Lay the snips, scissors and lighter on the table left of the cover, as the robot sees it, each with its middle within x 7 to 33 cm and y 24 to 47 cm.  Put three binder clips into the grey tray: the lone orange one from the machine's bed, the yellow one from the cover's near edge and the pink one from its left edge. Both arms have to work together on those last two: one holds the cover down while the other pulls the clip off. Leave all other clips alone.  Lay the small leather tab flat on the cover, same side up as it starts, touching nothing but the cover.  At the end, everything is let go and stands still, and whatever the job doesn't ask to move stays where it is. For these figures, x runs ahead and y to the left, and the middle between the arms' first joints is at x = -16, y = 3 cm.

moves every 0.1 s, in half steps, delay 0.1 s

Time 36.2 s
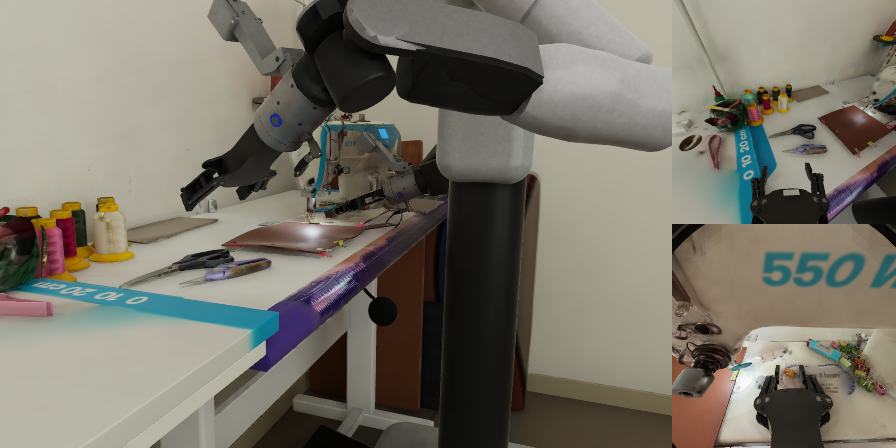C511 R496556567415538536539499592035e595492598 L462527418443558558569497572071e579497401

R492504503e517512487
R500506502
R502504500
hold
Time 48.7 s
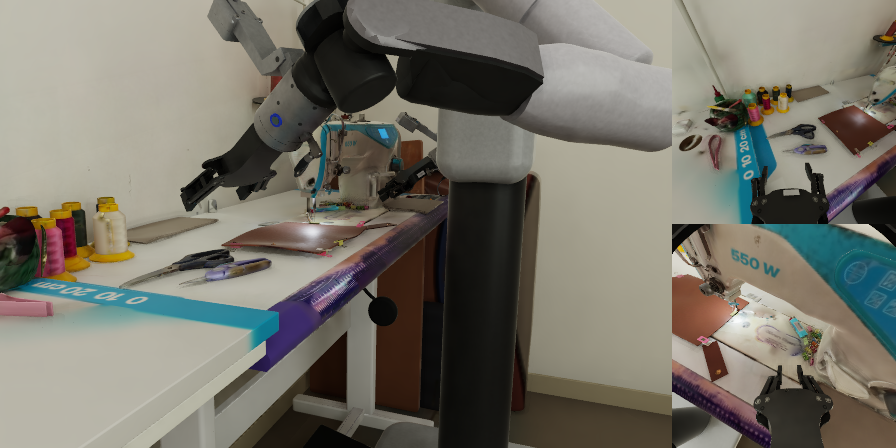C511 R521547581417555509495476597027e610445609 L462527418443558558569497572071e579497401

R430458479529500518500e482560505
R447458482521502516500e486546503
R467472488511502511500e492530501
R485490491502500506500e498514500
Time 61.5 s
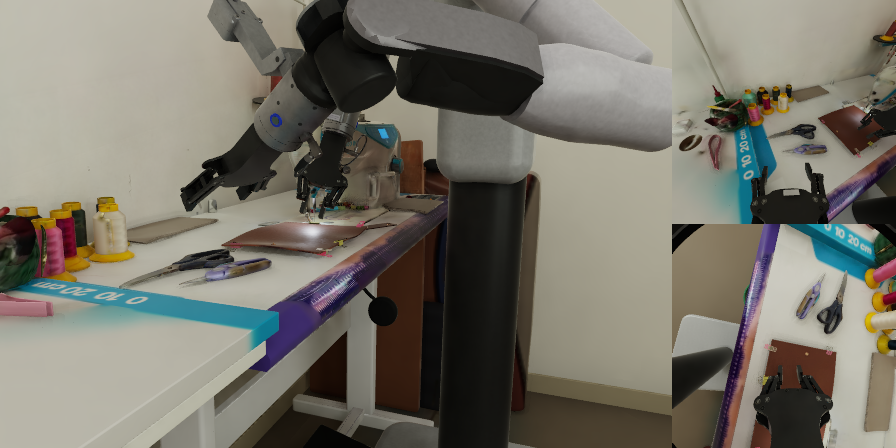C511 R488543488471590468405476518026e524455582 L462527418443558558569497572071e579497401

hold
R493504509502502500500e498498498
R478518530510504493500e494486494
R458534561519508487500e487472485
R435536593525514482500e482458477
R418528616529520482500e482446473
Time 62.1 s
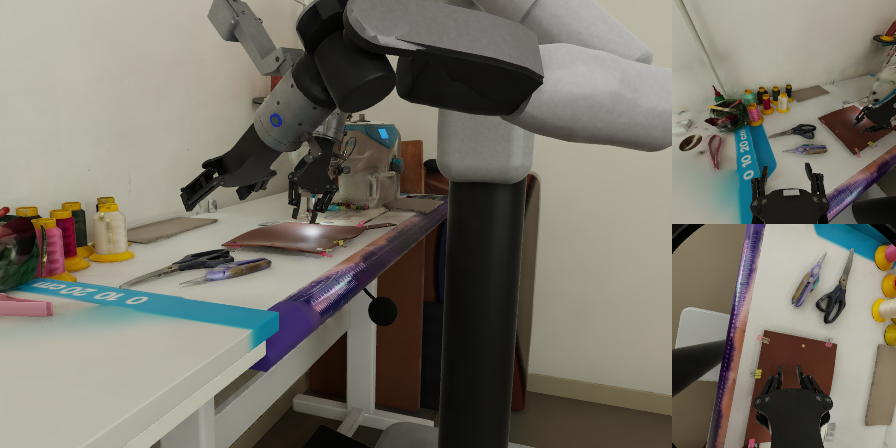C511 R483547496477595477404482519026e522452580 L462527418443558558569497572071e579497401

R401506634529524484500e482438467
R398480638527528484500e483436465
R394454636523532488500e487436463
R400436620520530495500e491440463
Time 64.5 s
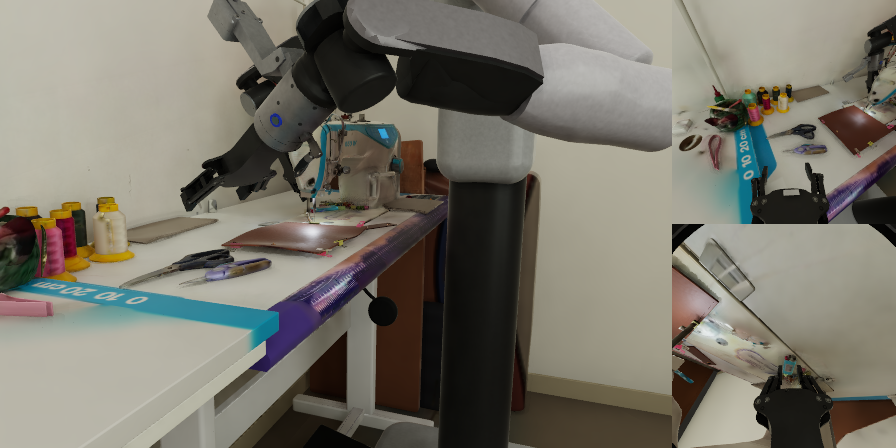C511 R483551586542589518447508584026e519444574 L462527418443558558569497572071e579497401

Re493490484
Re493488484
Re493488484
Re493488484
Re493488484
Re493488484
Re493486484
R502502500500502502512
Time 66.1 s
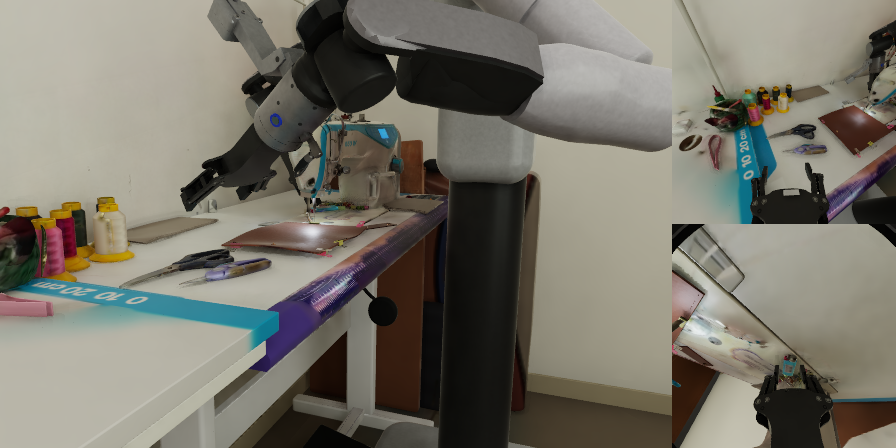C511 R486553588543589517449508585037e521447579 L462527418443558558569497572071e579497401

R506504504
R504506502
R504508502
R506510502
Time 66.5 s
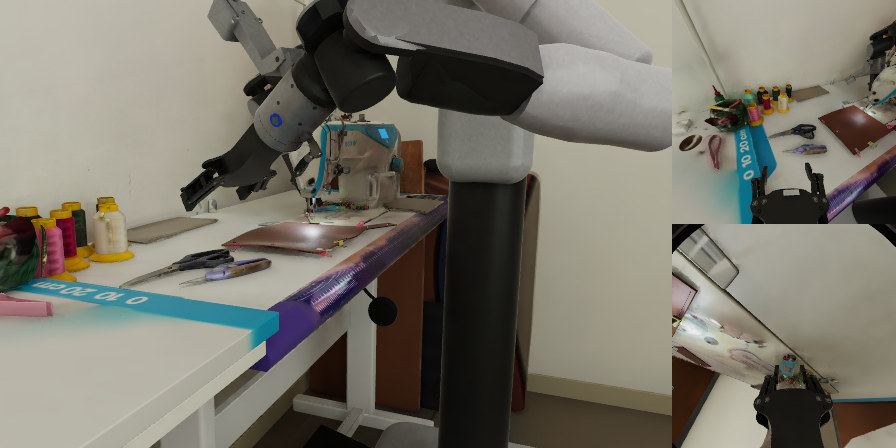C511 R487554589543589517449508586037e522448581 L462527418443558558569497572071e579497401

R506510502e507514512
R506510502e507514512
R506512498
R506510502
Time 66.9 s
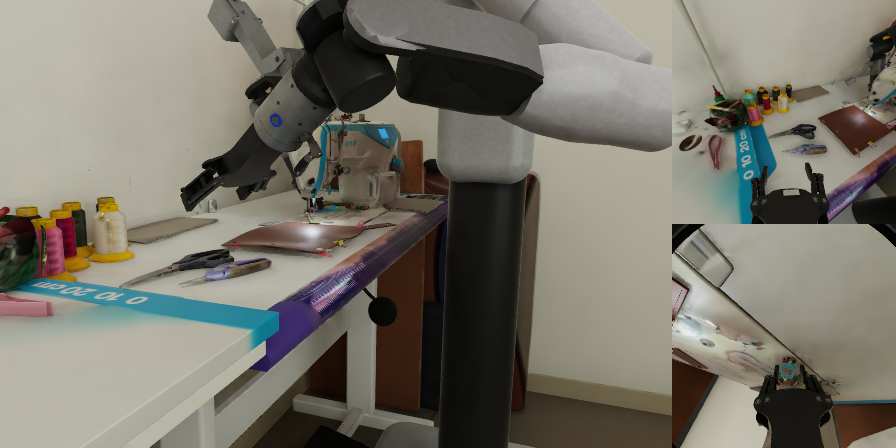C511 R487556590543589517449508586037e523450582 L462527418443558558569497572071e579497401

R504510504
R504510504
R504508502
R500500500
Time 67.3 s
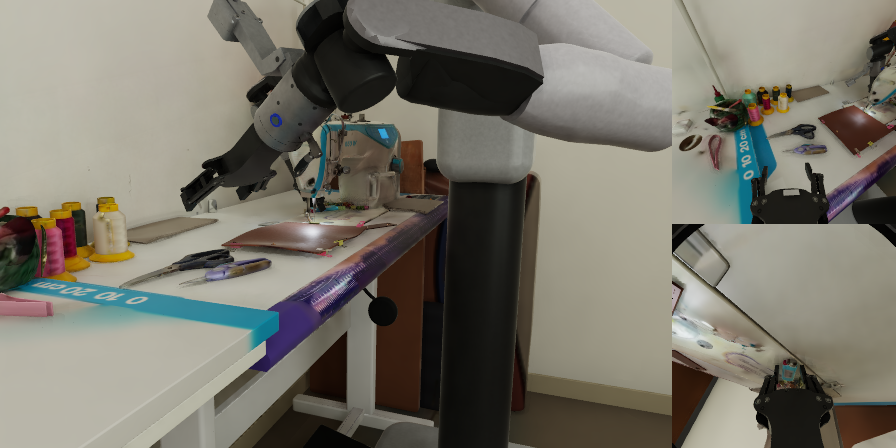C511 R488557590543589517449508586037e523450582 L462527418443558558569497572071e579497401

hold
R500498500
hold
hold
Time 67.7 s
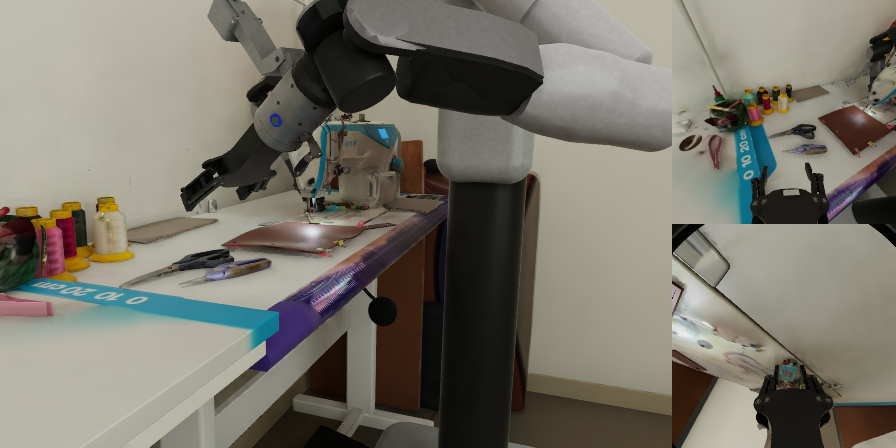C511 R488557590543589517449508586038e523450582 L462527418443558558569497572071e579497401

hold
R500498502500500500462
R500498502500500500463
R500498500500500500476
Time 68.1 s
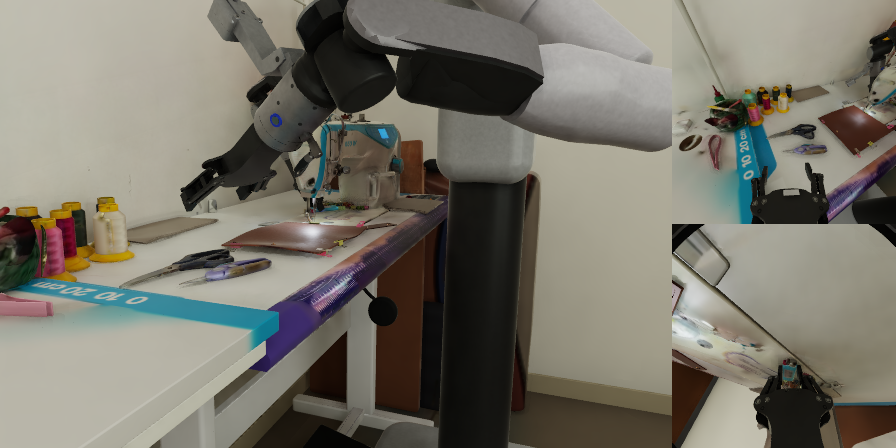C511 R488557590543589517449508586024e523450582 L462527418443558558569497572071e579497401

R500498500500500500477
R500500500500500500477
R500500500500500500477
R498490500
R496480498
R471450486
R450426472
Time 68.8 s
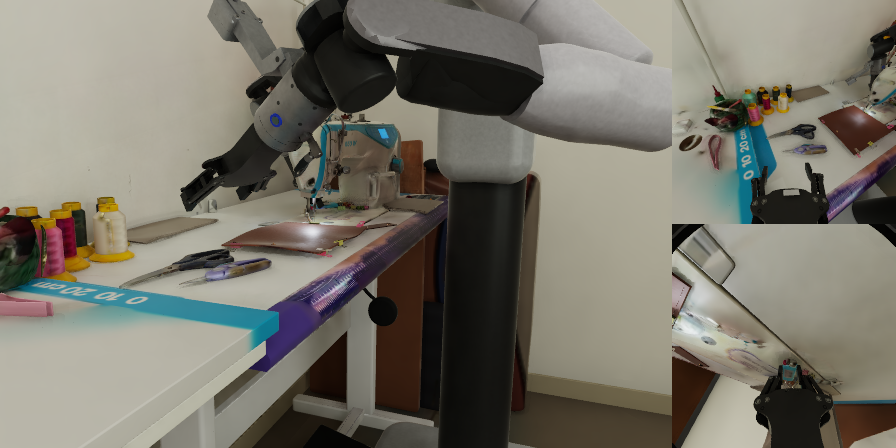C511 R487552588544588516450510586024e522448581 L462527418443558558569497572071e579497401

R455446483
R480480499
R500498504
hold
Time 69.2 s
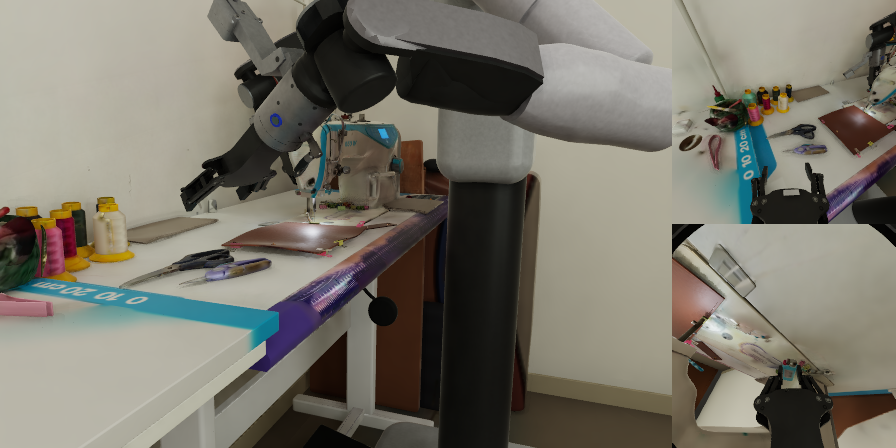C511 R482546586543589517449509586024e520444577 L462527418443558558569497572071e579497401

hold
R492502497502490502490e498498498
R468502480504460506490e493494486
R433502441503420512490e486486473
R397500385499390518490e481480459
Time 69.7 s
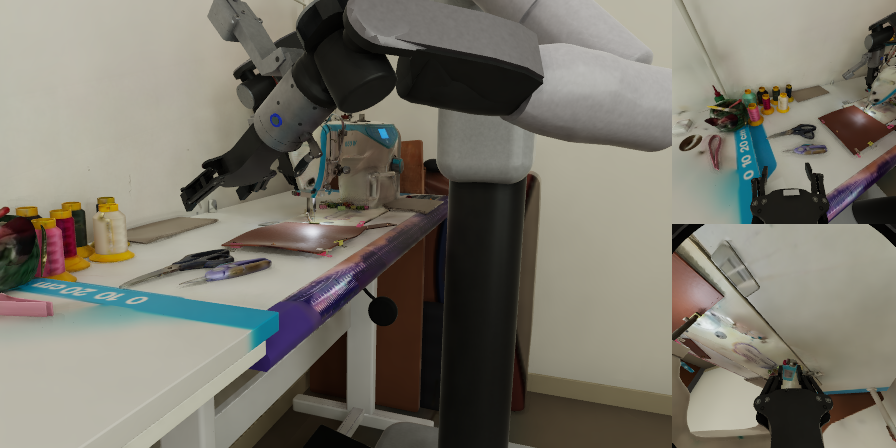C511 R477546585535589528432504574024e519443575 L462527418443558558569497572071e579497401

R377492327496370524490e480476449
R379480266492360529490e480474445
R412470224486362527490e484476445
R455464219484376523490e486478451
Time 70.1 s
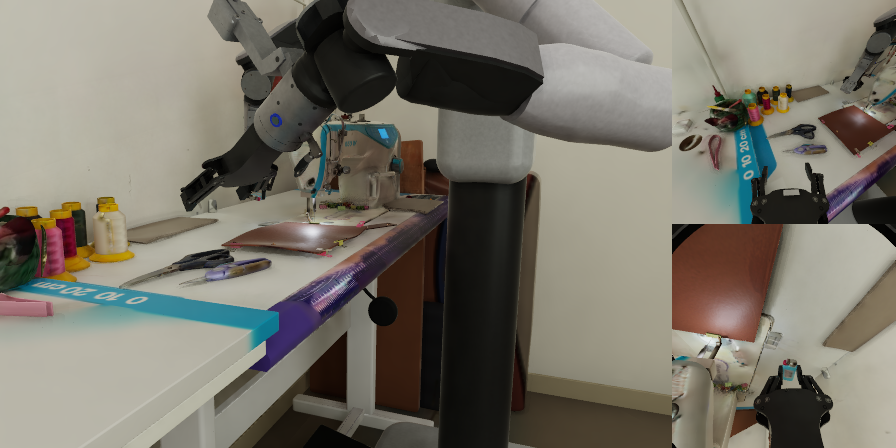C511 R452544549484592536401487489024e516439566 L462527418443558558569497572071e579497401

R494464260485402519490e491482461
R511474347489440511490e494488476
R509488435494476504490e499496490
R501496486
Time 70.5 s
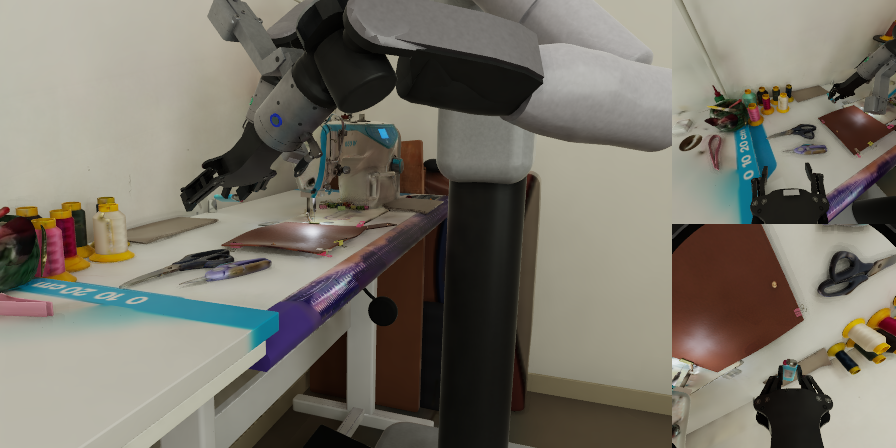C511 R450538509459591510426474438024e514436560 L462527418443558558569497572071e579497401

R500498496
R500498496
R500498496
R500498496
hold
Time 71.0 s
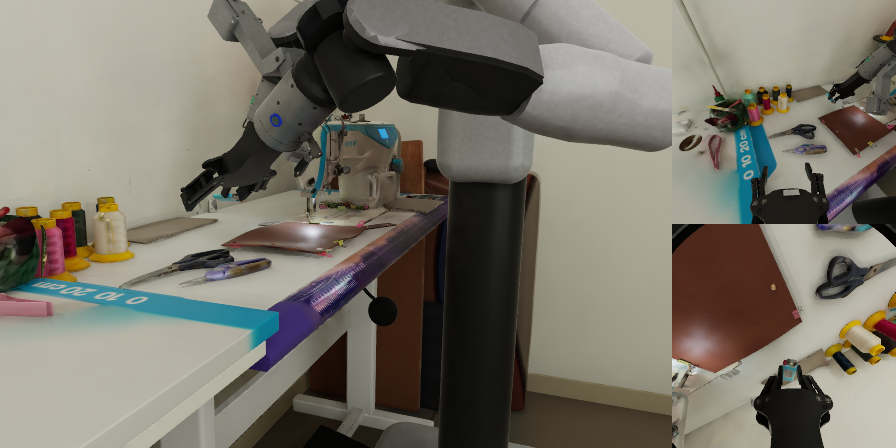C511 R450538508459591510427473437024e514436559 L462527418443558558569497572071e579497401

R500500494500498500490e500502498
R501504484500490500490e498506498
R504508470500480500490e498512498
R509514455498472500490e496518498
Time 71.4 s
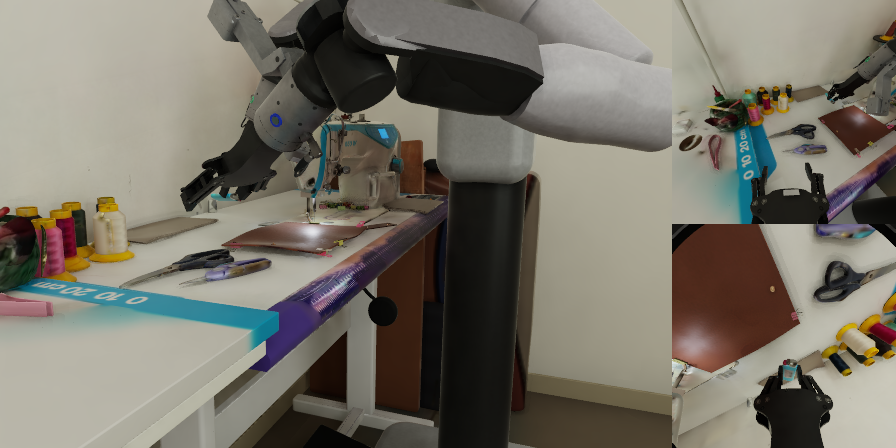C511 R449538506457590508431473433024e514436559 L462527418443558558569497572071e579497401

R516518441498464500490e496524498
R523522430500456502490e496530498
R530522422500450502490e496534498
R540524415500444500490e496538498
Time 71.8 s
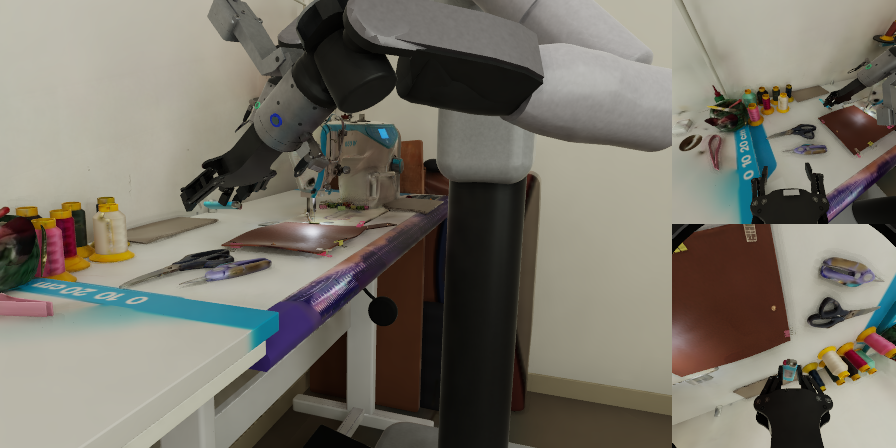C511 R451541494455589495453472416024e513441559 L462527418443558558569497572071e579497401

R546524414500442500490e498540498
R554524416502440502490e498542498
R560524419504438504490e500544498
R565522425504438504490e500546496
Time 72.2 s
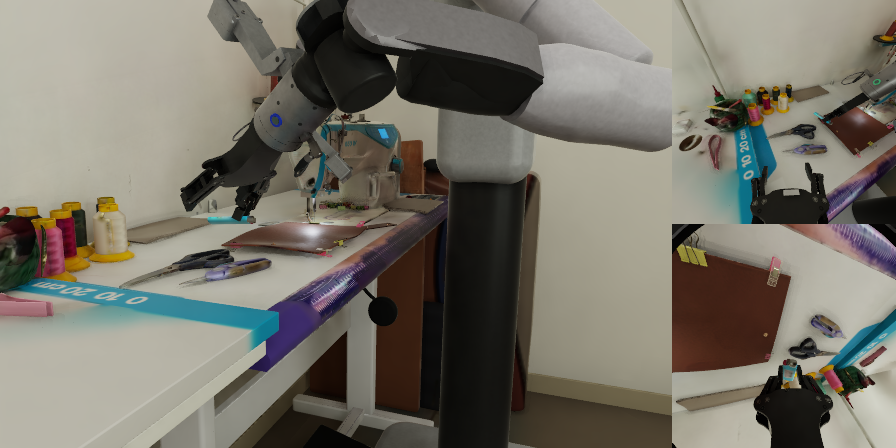C511 R460544478458588478495474404024e513448559 L462527418443558558569497572071e579497401

R565522435506440506490e502546496
R564520445511442507490e504546496
R563520453513444507490e504546494
R555518460513448509490e506544494
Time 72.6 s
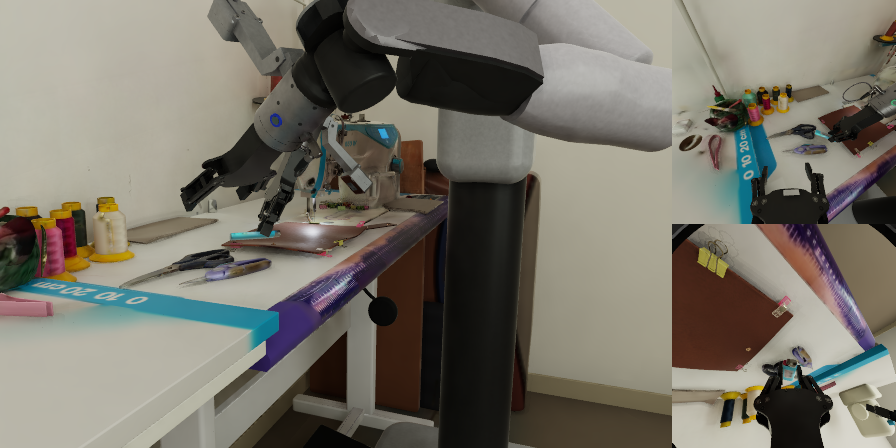C511 R471548466464588468538482409024e513457558 L462527418443558558569497572071e579497401

R548516470513454509490e506542496
R542514477513458509490e508540495
R533512484513464509490e508536495
R527512488513470509490e508532495
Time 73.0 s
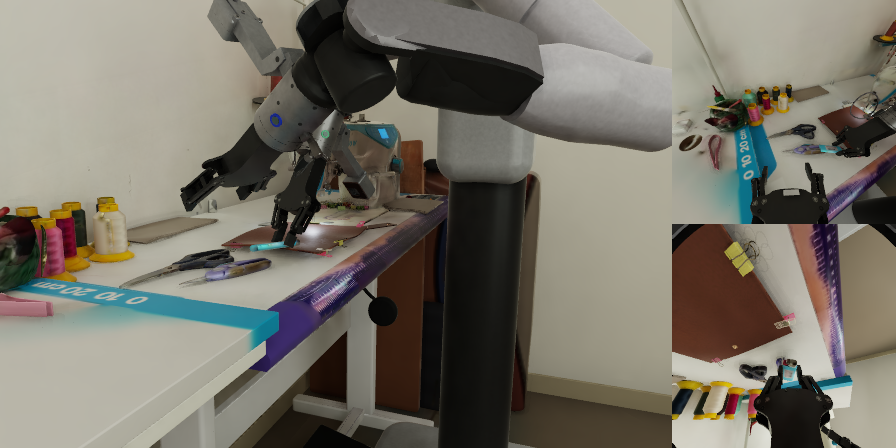C511 R479550461468588466567496426024e514464557 L462527418443558558569497572071e579497401

R521508490511476509490e506526496
R516506493509480507490e506520498
R512504497506486506490e504516498
R508504497502494502490e504510500
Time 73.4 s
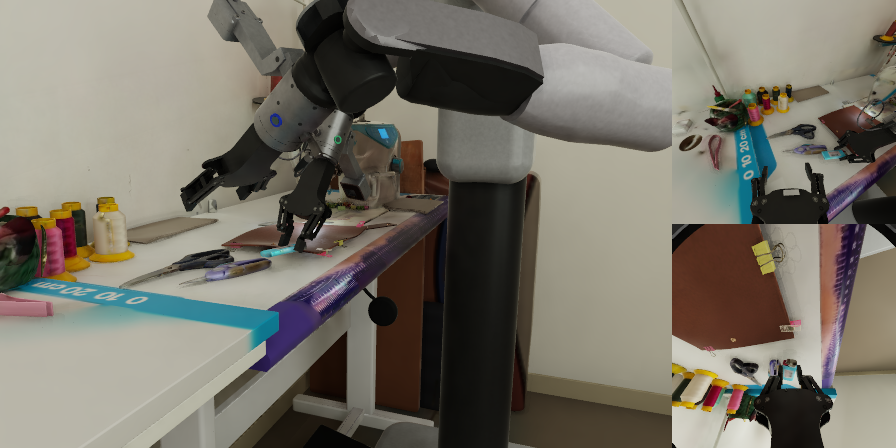C511 R482552460467589468579507439024e515469556 L462527418443558558569497572071e579497401

R506502498e502506500
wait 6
R500504500
R500508500
R500512500
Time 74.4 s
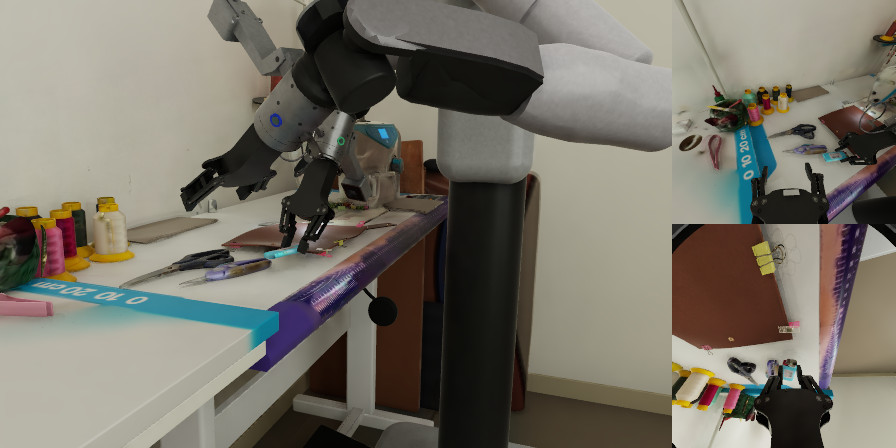C511 R482552460467589467580507440024e516471556 L462527418443558558569497572071e579497401

R500514502e510528501
R502514500e512534501
R504514498
R500512500
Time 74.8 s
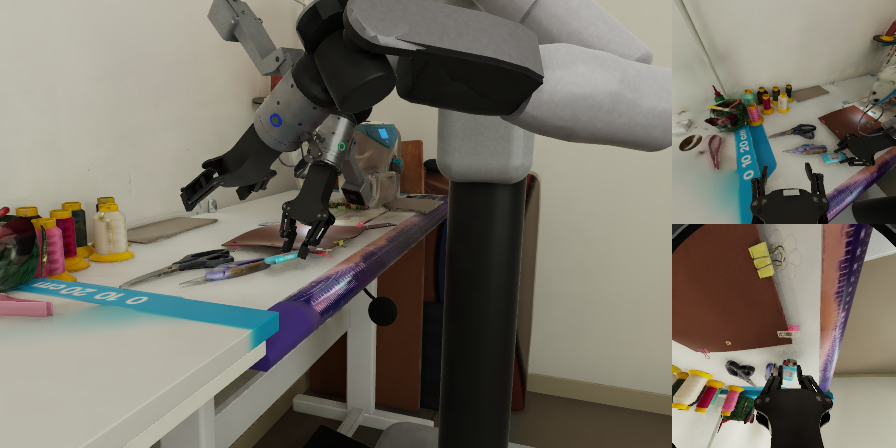C511 R483554460467589467580508440024e517475556 L462527418443558558569497572071e579497401

R498510500
R500512500e510522499
R502514500e512526499
R504514500
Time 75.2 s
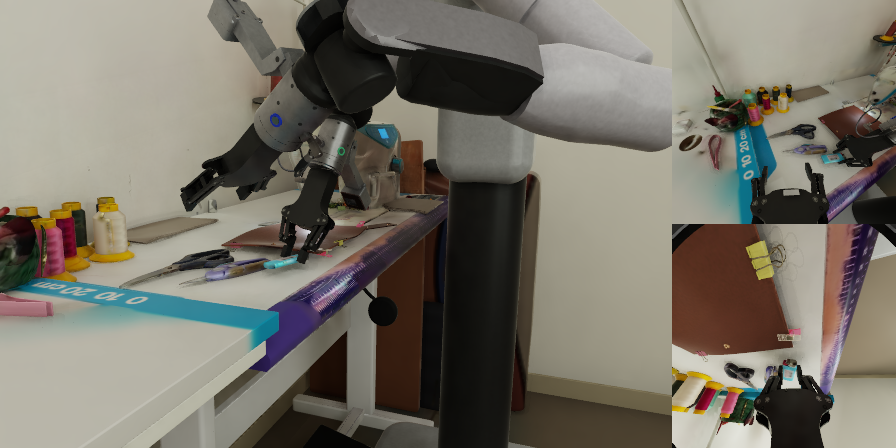C511 R483556460467589468580508441024e518477556 L462527418443558558569497572071e579497401

R500512500
R500512500
R500512502
R500500500
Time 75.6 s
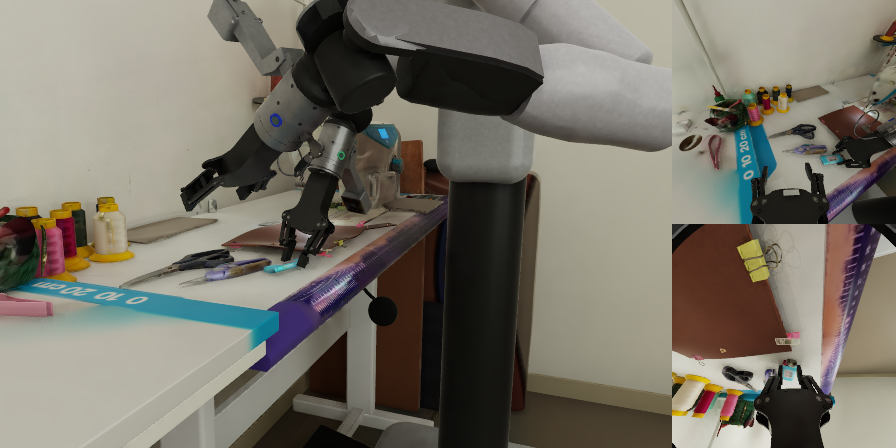C511 R482557459467588467580508440024e519479556 L462527418443558558569497572071e579497401

R500500500
hold
hold
hold
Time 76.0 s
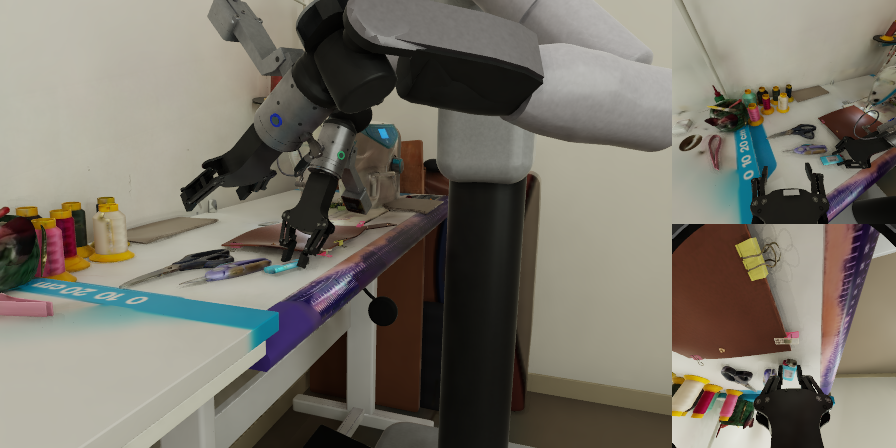C511 R483557459467589467580507440024e519479556 L462527418443558558569497572071e579497401

R498498500500500502514
R498496502500500502510
R500482500500500500508
R500468502
R498442502e499490514
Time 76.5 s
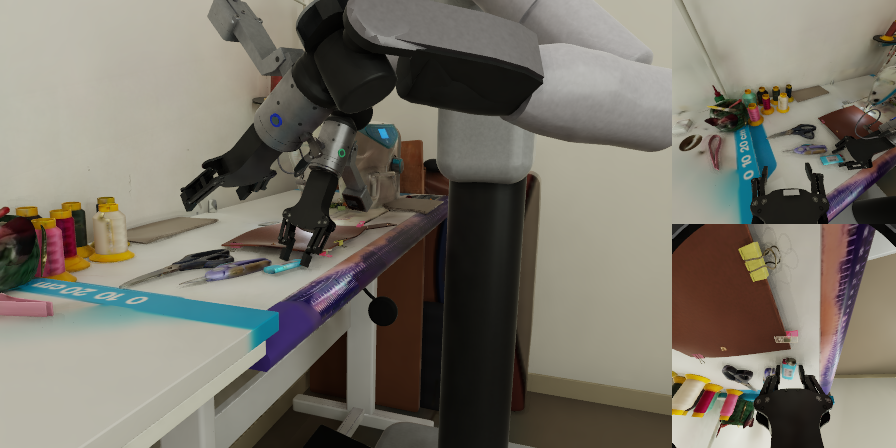C511 R483556459468589468580507440033e519478556 L462527418443558558569497572071e579497401

R498428506e497482520
R498452502
R496482500
hold
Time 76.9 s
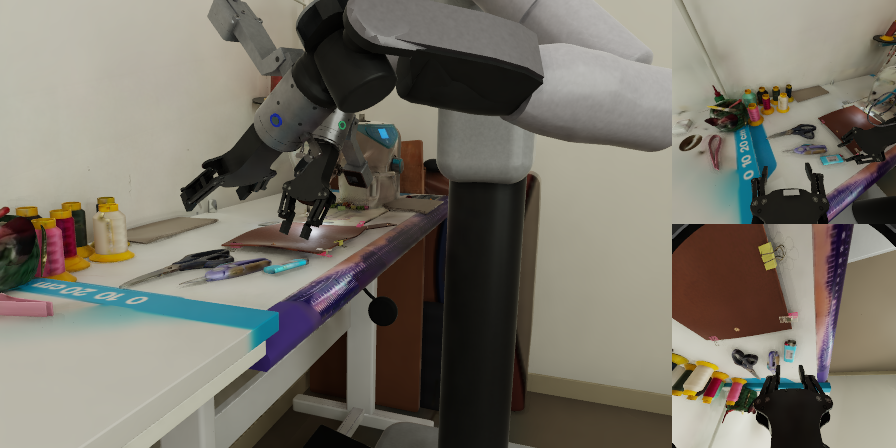C511 R483546460467589467580507440033e518476558 L462527418443558558569497572071e579497401

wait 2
Re500500504
R502500500498502496500e500498504
R508504495493506492500e500496504
R510504493491508489500e498496502
R516510493491510485500e498496500
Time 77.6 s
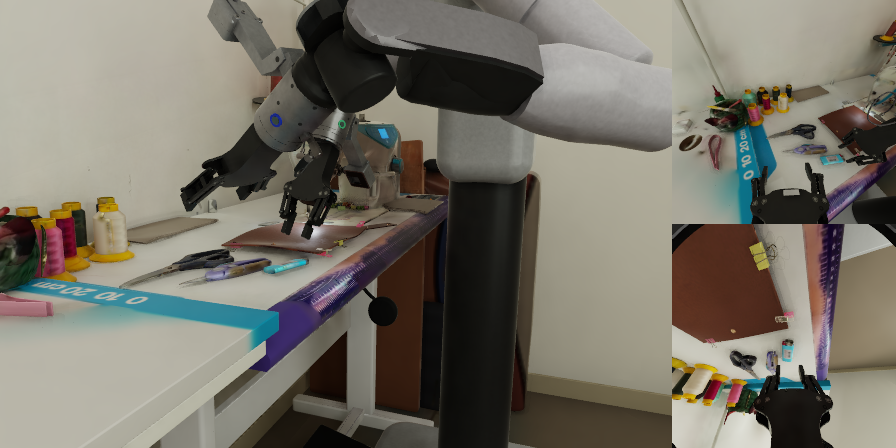C511 R484546459470589465578503438033e518476559 L462527418443558558569497572071e579497401

R513510491491516481500e498494500
R515510489488518477500e496492498
R513506485486520475500e496492498
R513504483486524473500e496492500
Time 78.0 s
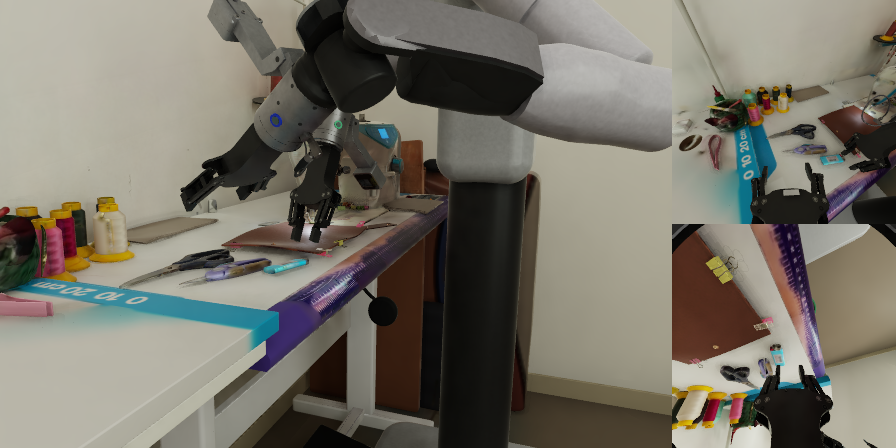C511 R488547456479589460570485430033e518474559 L462527418443558558569497572071e579497401

R509502481484528473500e496490498
R505500482484530471500e496488500
R499498482484534469500e496488500
R489494483482538469500e496488500
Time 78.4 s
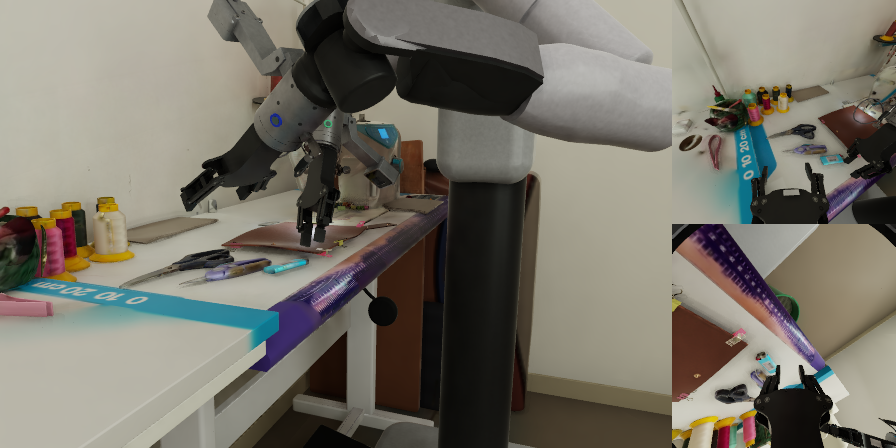C511 R490547452489588453548463421033e517472559 L462527418443558558569497572071e579497401

R485492483482542469500e496486500
R473492488484546469500e496486500
R463492493486548469500e496486498
R456492497488550471500e496486498
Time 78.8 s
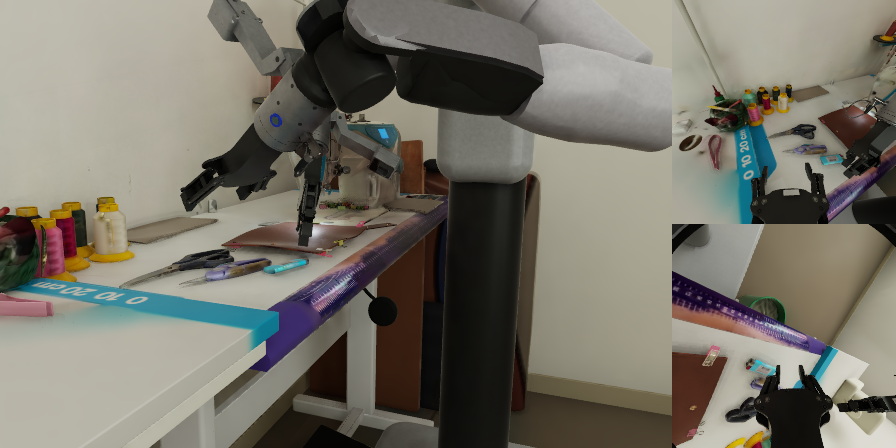C511 R487545449493583444511445417033e516470559 L462527418443558558569497572071e579497401

R450494502488552471500e496484498
R446496506488554471500e496484498
R439500516492556471500e496484498
R437502523494556472500e496486498
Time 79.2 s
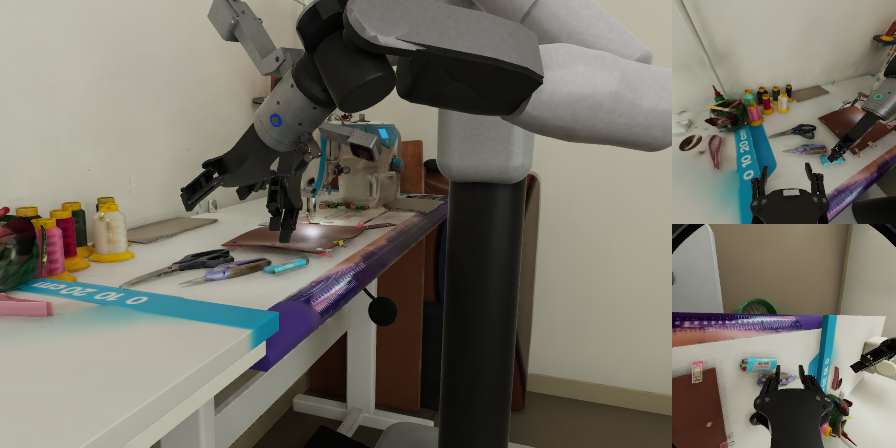C511 R477544449489579440466440427033e515467559 L462527418443558558569497572071e579497401

R434504529494556472500e496486498
R436506535496556472500e496484498
R437510543498554474500e496484498
R445510546500554474500e496486498
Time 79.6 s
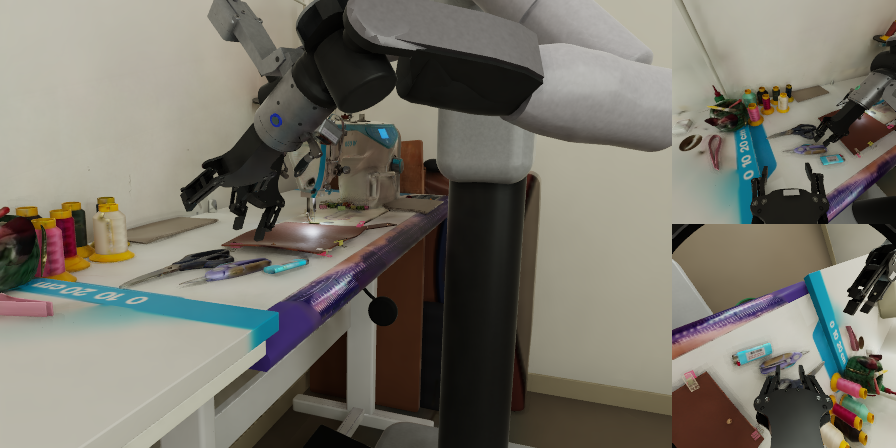C511 R465544455482580443428449452033e515464559 L462527418443558558569497572071e579497401

R450514552502552474500e496486498
R456512551502550476500e496486498
R462514553502548476500e498486498
R472514550502544476500e498488498
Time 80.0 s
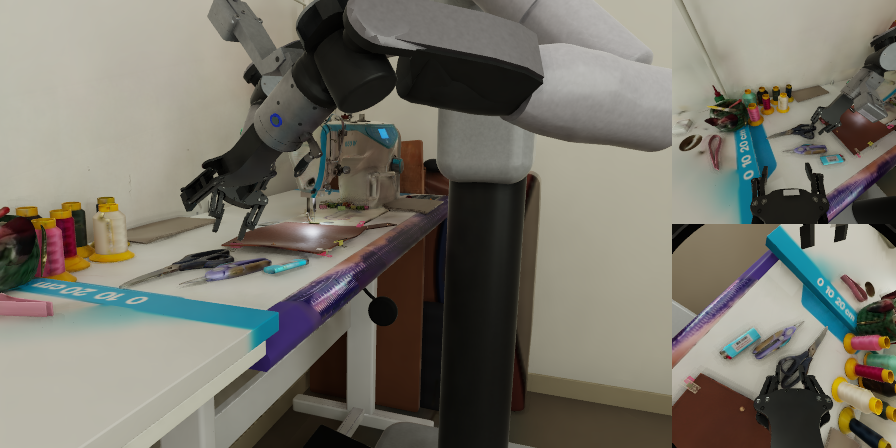C511 R456547465478584451407466484033e514462559 L462527418443558558569497572071e579497401

R476514552504542478500e498488498
R481510547504538478500e498488498
R487508543505534480500e498490498
R491508537503530482500e498492498
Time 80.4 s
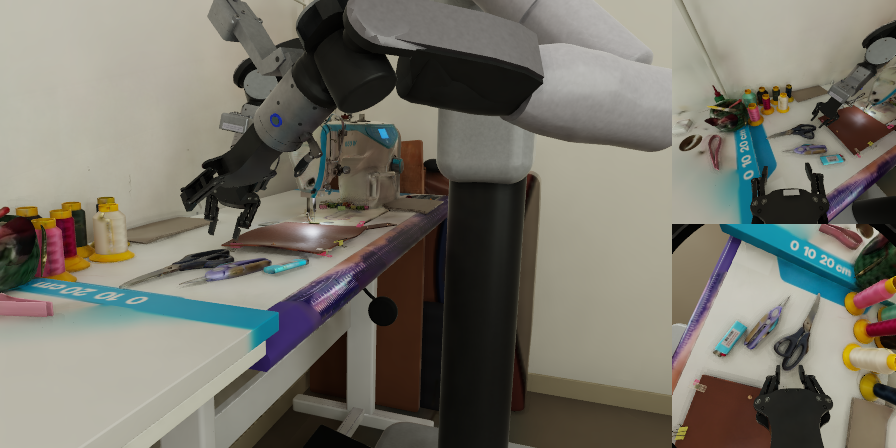C511 R452549475480589459402484512033e514459559 L462527418443558558569497572071e579497401

R496508532503526482500e498492498
R496506530503524484500e498492498
R498502524503520488500e498494498
R499502518503514492500e500494498
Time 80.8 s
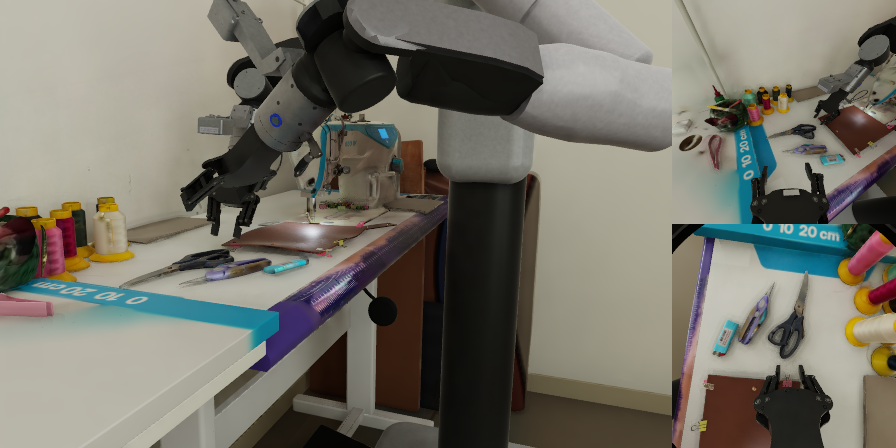C511 R452551481485592463405496530033e513458559 L462527418443558558569497572071e579497401

R499502512502510494500e500496498
R499502510502506496500e500498498
R498502506e500500498
hold
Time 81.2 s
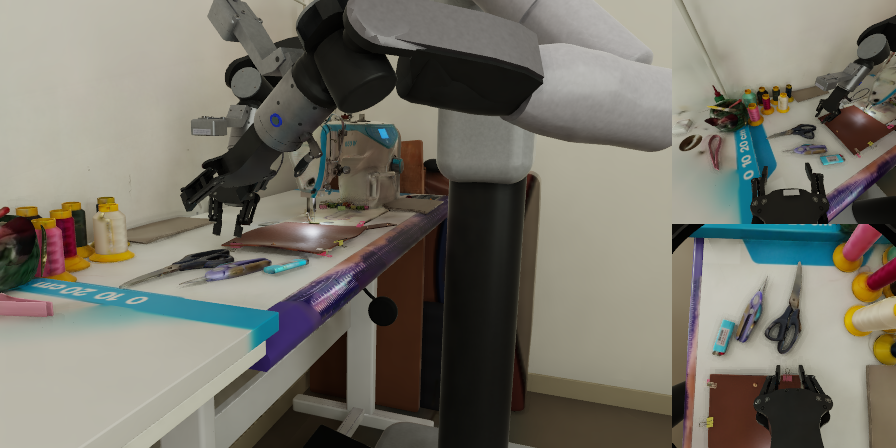C511 R452551483486593465406500535033e513457559 L462527418443558558569497572071e579497401

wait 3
L501506510500502500500e498502502
L501526536502508500500e494508506
L504548576504518498500e489518513
L510566614504528498500e481526517
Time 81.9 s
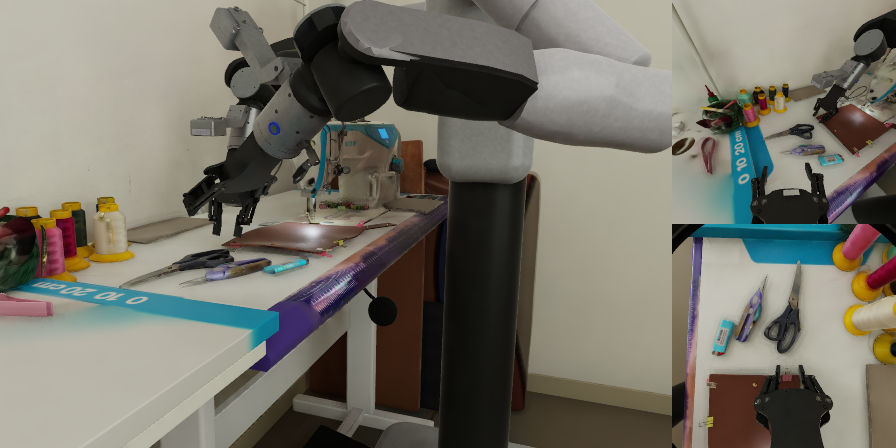C511 R452551483486593465406500535033e513457559 L463530422445558560572497569071e578498402

L519570647506536500500e478530524
L529568670508540501500e476532528
L540560684508544503500e474532528
L550546687508546505500e474530528
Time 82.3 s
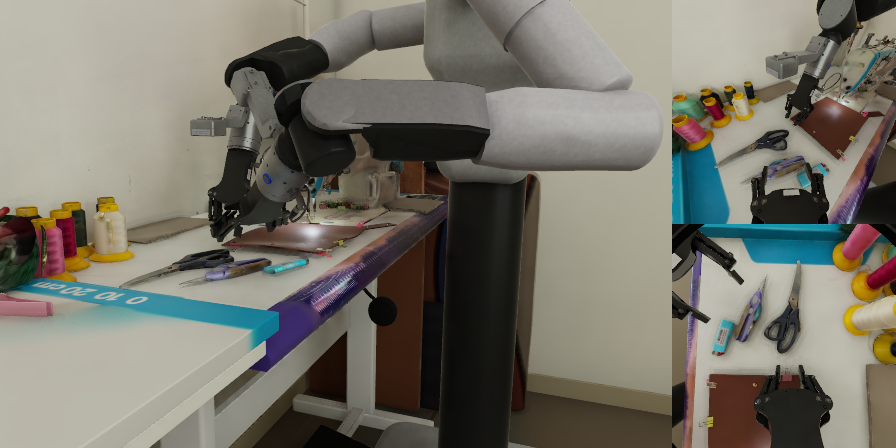C511 R452551483486593465406500535033e513457559 L467544452463557574588496548071e574504406

L555532674509544507500e474528528
L555518650509538507500e478522524
L547510615507530508500e483516519
L531504570504518506500e489510513
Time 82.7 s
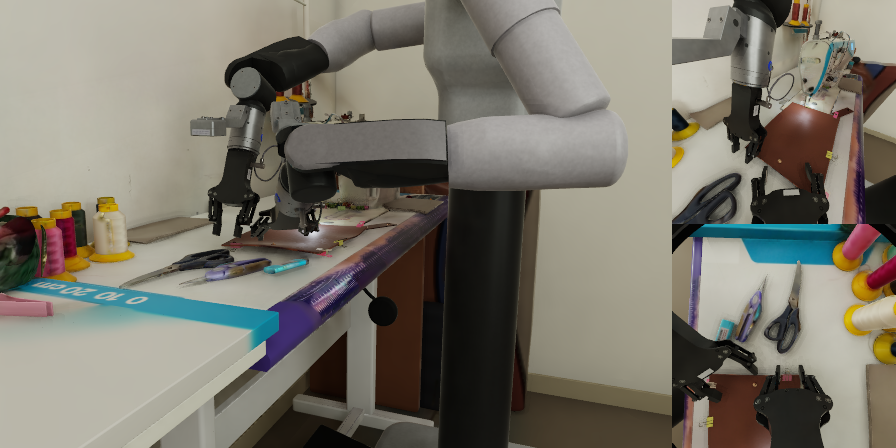C511 R452551483486593465406500535033e513457559 L479551486485551585598500518071e569509411

L512500529502508502500e494504506
L503500508
hold
hold
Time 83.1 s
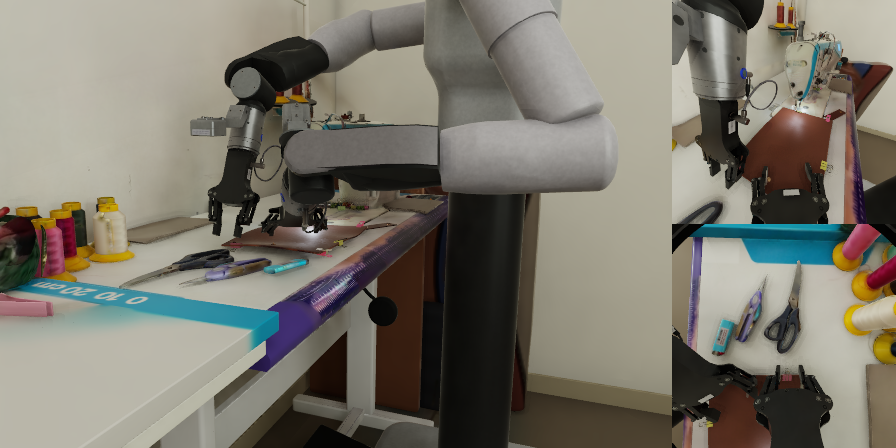C511 R452551483486593465406500535033e513457559 L481551490487550586599500515071e568510412

hold
R502504500 L496506502500500500473
R502508500 L494508504500500500473
R504510502 L492508505500500500482e482494471
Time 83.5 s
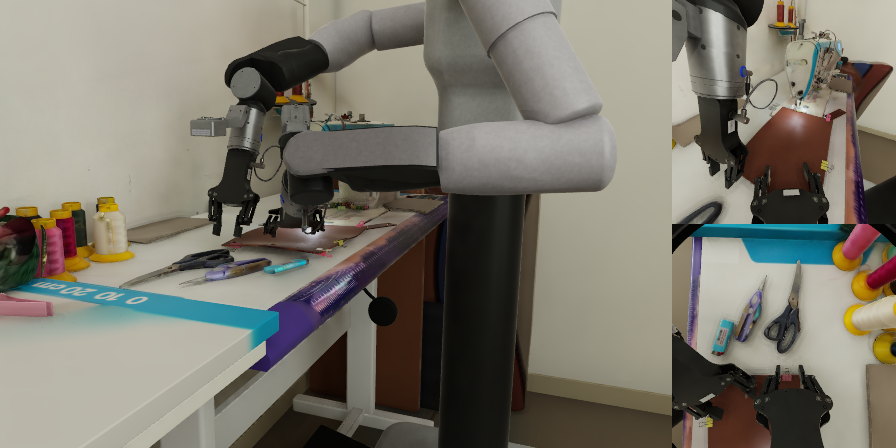C511 R452551483486593465407500535033e513457559 L480552490487550585599500515055e567510412

R504510502 L492508505e479490463
R502510502e505520508 L496512502
R502510502e505522508 L496508504
R506506498 L494506502
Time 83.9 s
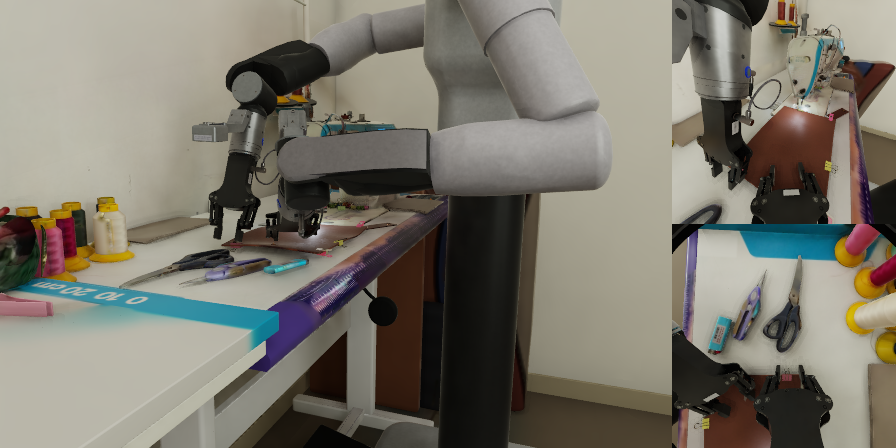C511 R453554484486593466406499535033e514459559 L479553491487550586599500515044e564509408

R502504500 L494504500e486492477
R500504500 L496506500e486490473
R500506500 L502508496
R500508500 L504508496
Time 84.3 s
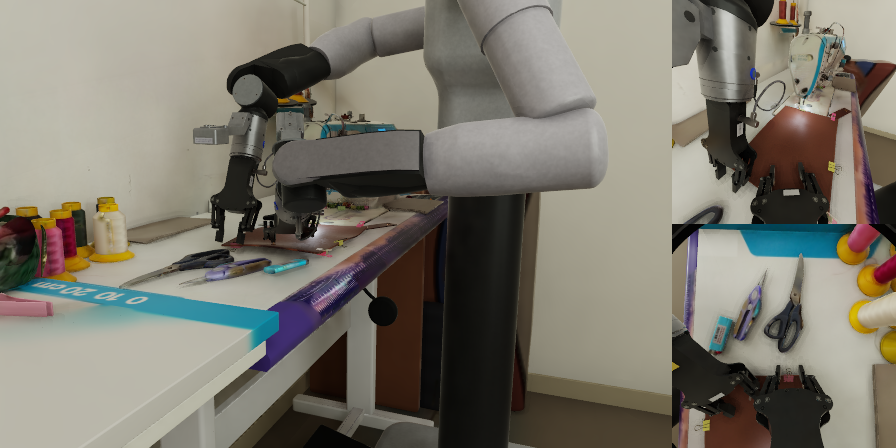C511 R453554484487593466406500535033e514461559 L478554491487550585599500515044e562508406

R502510502e506522506 L502508496
R502510502e506524506 L502508496
R504508498 L502508496
R500508500 L502510496e495492484
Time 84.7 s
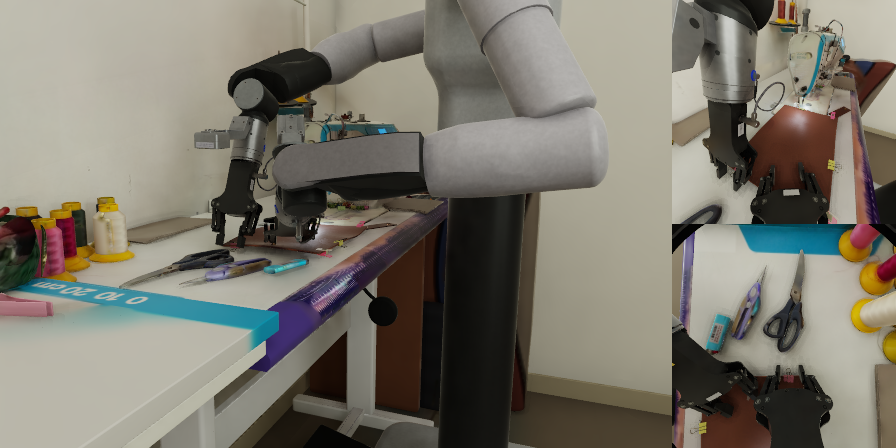C511 R453556484486593466406499535033e515464560 L478555491487550586599501514044e562508405

R498508502 L502512494e493492482
R500506500 L504512494
R502502500 L504510496
L504510496
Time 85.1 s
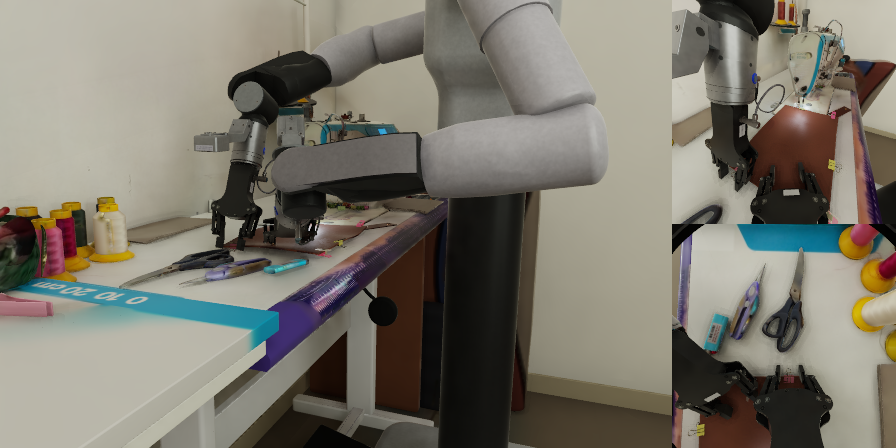C511 R453557485486593465407500536033e515465560 L478555491487549586599501514044e561507404

L504510496
L504508496
L504510494
L504510494
L504508496
L504508496
L504510494
L504510494
L504510494
L504510496
R500500500500500500467 L504510496
